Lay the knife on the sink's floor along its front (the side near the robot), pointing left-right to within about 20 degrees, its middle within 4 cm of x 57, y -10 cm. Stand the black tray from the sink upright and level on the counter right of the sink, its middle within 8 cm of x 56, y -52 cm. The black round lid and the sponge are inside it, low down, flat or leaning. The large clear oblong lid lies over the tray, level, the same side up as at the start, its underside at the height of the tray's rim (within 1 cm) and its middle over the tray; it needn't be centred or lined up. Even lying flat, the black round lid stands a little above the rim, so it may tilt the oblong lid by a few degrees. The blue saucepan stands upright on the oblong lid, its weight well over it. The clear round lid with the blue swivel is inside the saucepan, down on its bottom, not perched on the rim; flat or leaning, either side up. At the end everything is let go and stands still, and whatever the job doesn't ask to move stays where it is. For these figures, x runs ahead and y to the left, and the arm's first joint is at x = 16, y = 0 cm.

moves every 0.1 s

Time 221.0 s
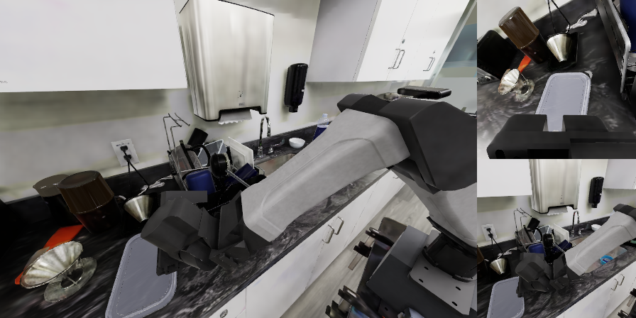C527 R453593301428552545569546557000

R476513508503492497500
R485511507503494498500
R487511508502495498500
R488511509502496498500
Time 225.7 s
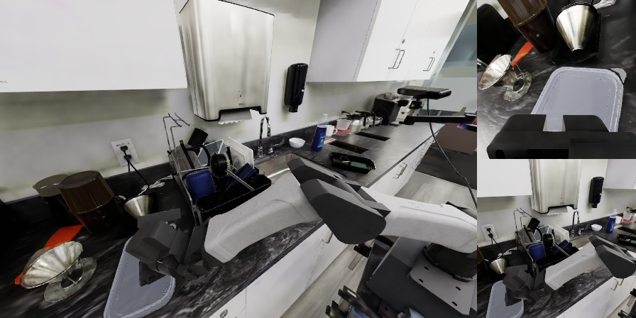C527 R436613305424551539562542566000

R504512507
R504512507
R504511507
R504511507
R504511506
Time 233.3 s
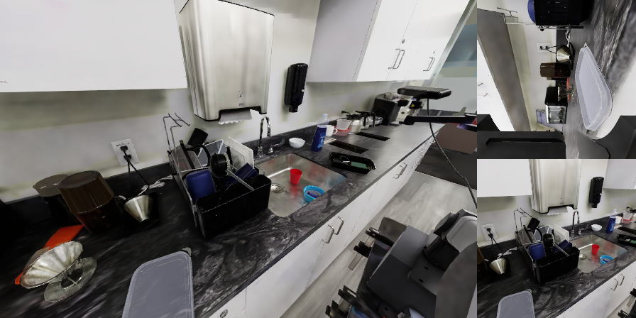C527 R476594257430501571502600501061

R501504501
R501504501
R501504501
R501504501
R501503501
R501503501
R501503500
R501503500
R501503501
R501503501
R501503501
R501503500
R501502500
R501505501
R502508501
R503515501
R504523502
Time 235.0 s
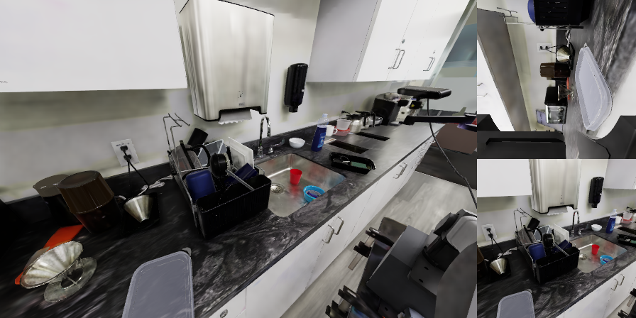C527 R476594257430501571501600501061

R507538504501501499500
R509552504502501498500
R510558505502502497500
R508544503502502497500
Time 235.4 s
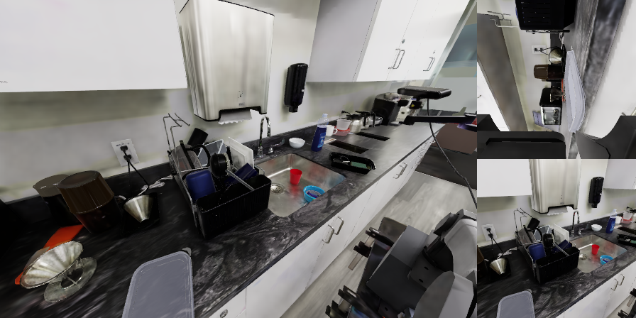C527 R478607259430501572503600502061

R506532501
R504523499
R504520499
R505520499
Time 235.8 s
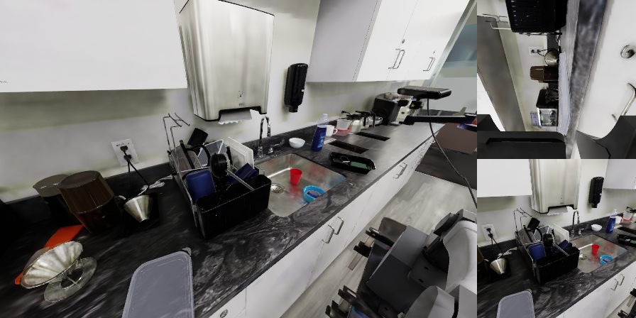C527 R479612260431501572502600501061

R505517499
R503512498
R503510498
R503510498
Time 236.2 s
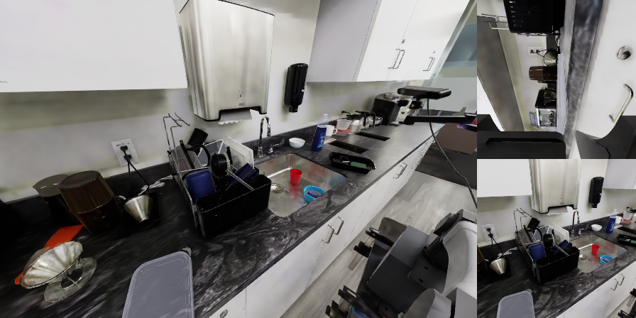C527 R479613260431501572502600501061

R501510501
R498510504
R493510509
R488508514
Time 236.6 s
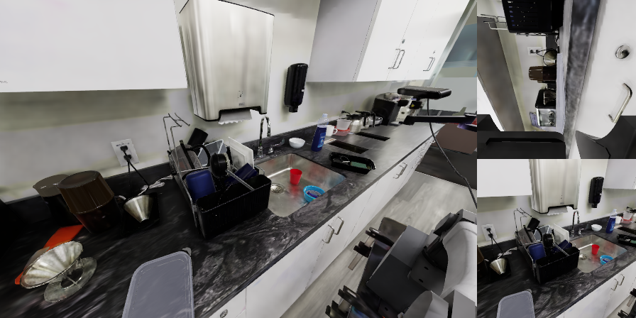C527 R479614260431500572502600501061

R485507516
R484508520
R487509516
R489509512501498498500
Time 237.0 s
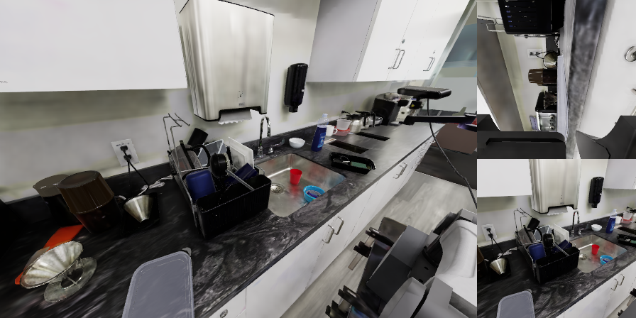C527 R475614265432500574501600501061

R491509509501498498500
R491507509
R491505509
R491505509
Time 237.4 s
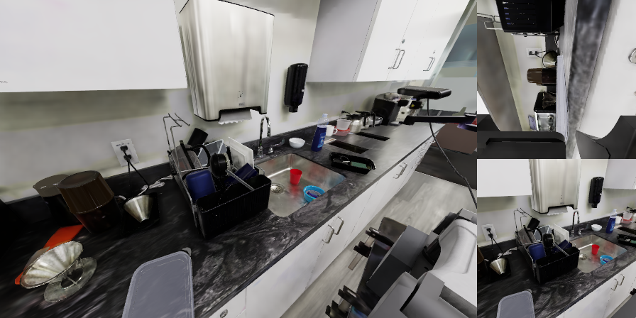C527 R473614266432501573503600501061

R491504509
R491503508
R493503507
R494503505
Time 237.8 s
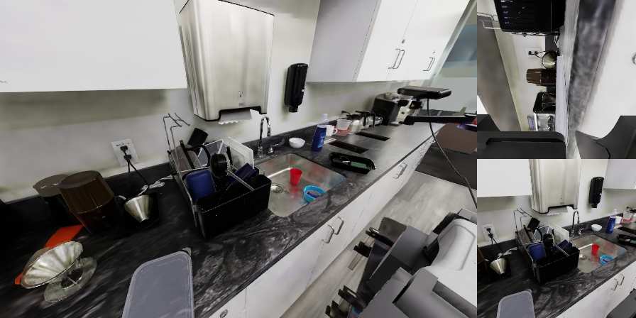C527 R472614268432501573503600502061

R495503503
R495503503
R495503503
R495503504
R497504504
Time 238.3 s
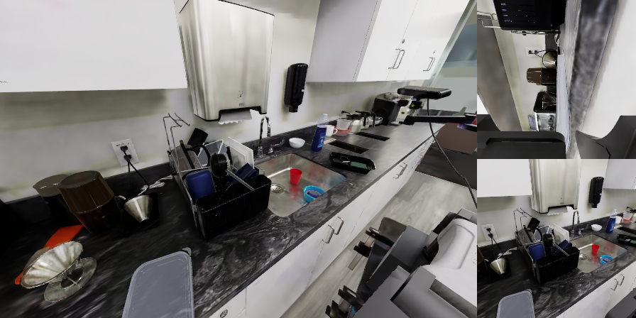C527 R471614268431501573503600501061

R499505503
R500505501501499499460
R501504500501499499460
R501502500500500499460
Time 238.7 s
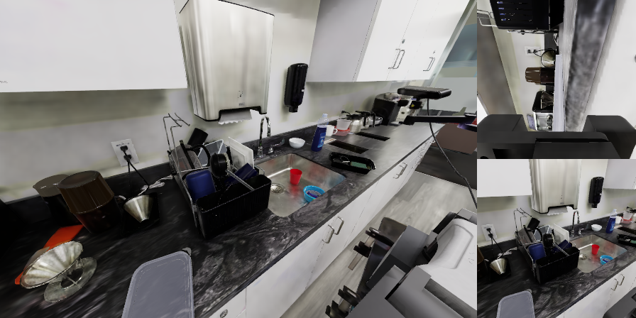C527 R471615269431501572503600502020

R500499500500500500474
R500498500500500501487
R500498500500500501487
R500499500500500500487
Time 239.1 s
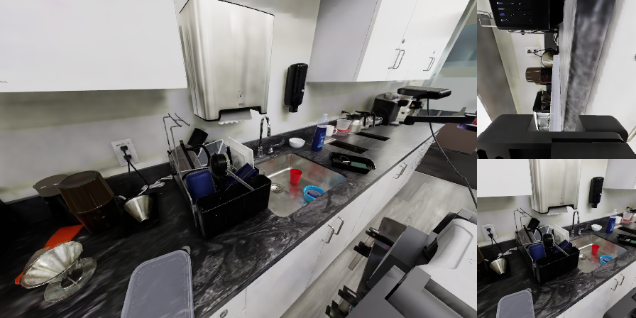C527 R471615269431501572502600501014

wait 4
R500498500
R500496500
R500490500
R500483500
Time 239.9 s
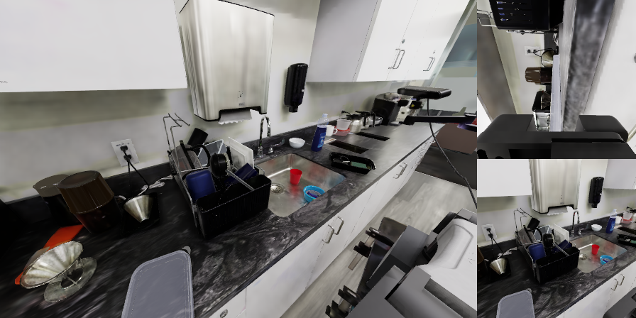C527 R471615269431501572503600501014

R500473500
R499461500
R498449501
R497439502499499504490
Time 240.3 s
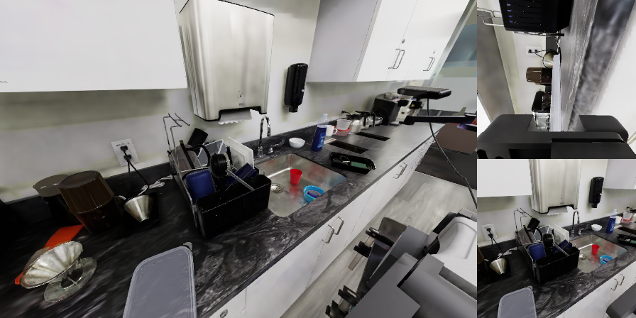C527 R472610270431502572507600503013

R497429506498498504490
R499425510499497504490
R501419512498496504490
R502417512499495504490
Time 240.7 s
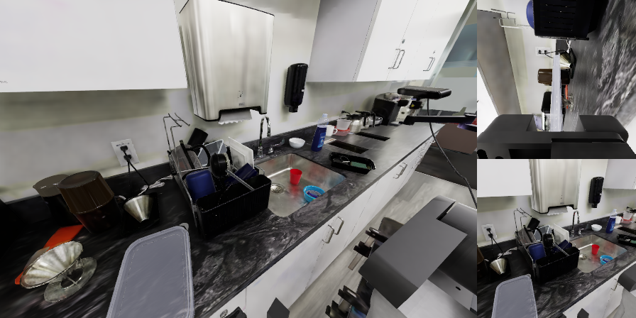C527 R473590273429502570506600503013

R508419515499495504490
R513422518499495505490
R520433523499496504490
R524442526500497503490
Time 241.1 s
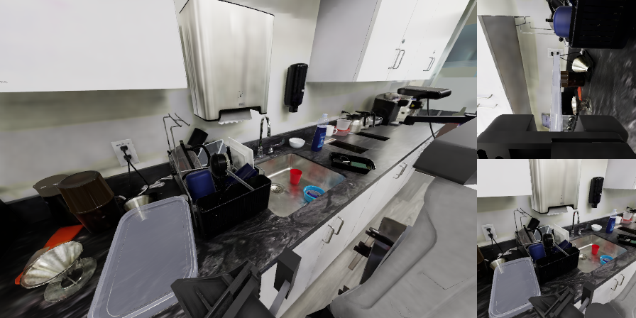C527 R477569280427501568503600502013

R526454526
R526461524
R528467524
R530469525
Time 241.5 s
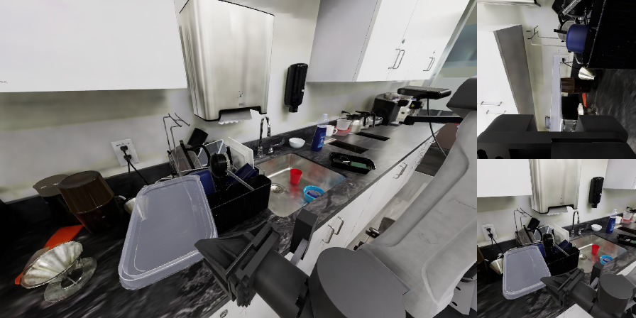C527 R485559290426501568504600502013

R531470526500500502490
R531473526
R532476526
R533479527500500502490
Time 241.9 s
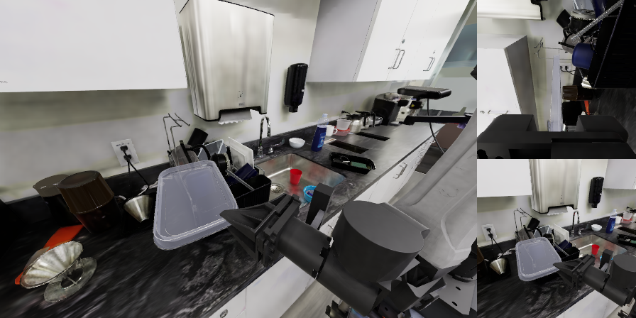C527 R495553299427501569503600502013

R534480527
R534481526500501502490
R534483526
R534484526500501502490
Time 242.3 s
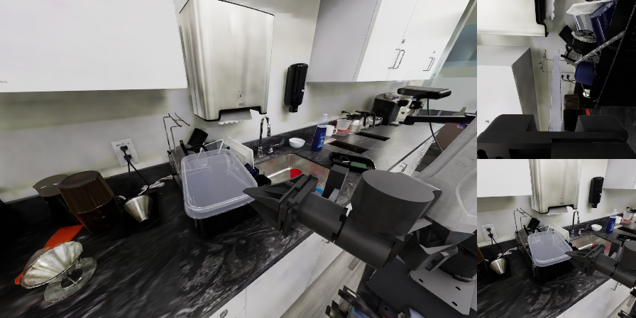C527 R505549309429501571503600502013

R535486527
R534486526500500502490
R534487525500501502490
R534488524
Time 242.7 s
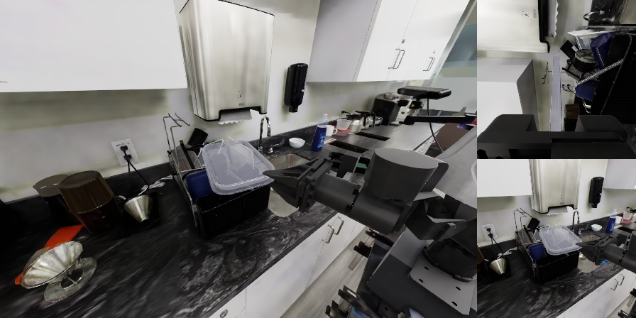C527 R516546320432501573504600502013

R534490524500501502490
R533492525500502501490
R532493525499502501490
R532494525499502501490
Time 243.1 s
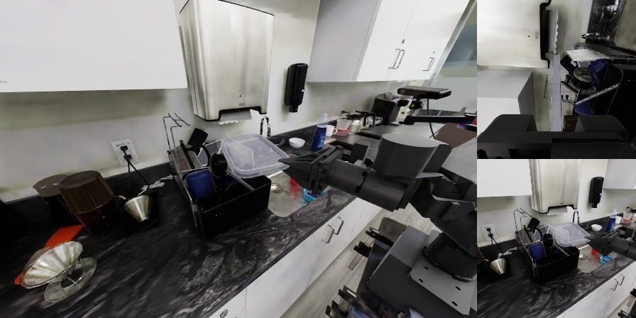C527 R527544331436503577506600501013

R533494524499503502490
R532496523498503502490
R531498523498503502490
R530499524498504502490
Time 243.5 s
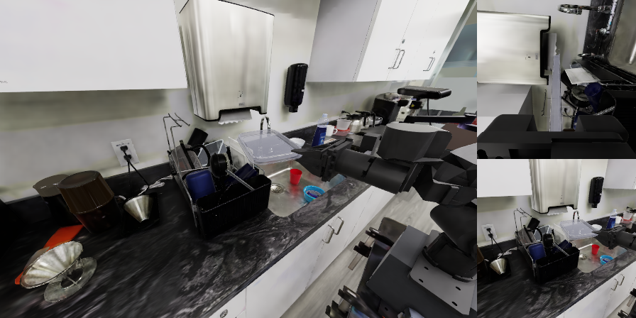C527 R538543342443505582507600499013

R529501524497504502490
R528503523497504501490
R528504523496505501490
R527505523496506501490
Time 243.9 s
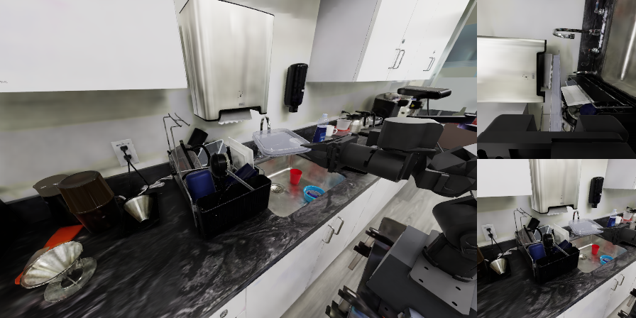C527 R548545353452509587509599495013

R526505523496506501490
R526504524496507502490
R526503525496508502490
R524502526496508502490
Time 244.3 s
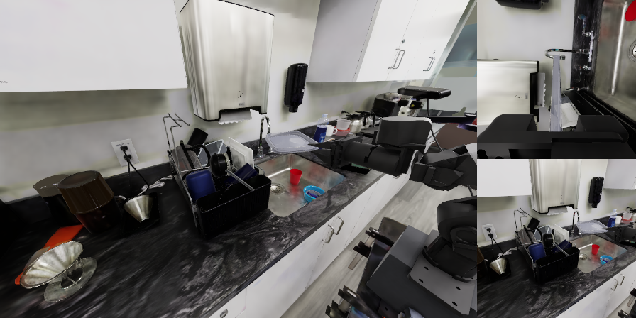C527 R559549362463515592511599488013

R525503526496508502490
R525499527498508503490
R525496527499507503490
R526496526499506504490
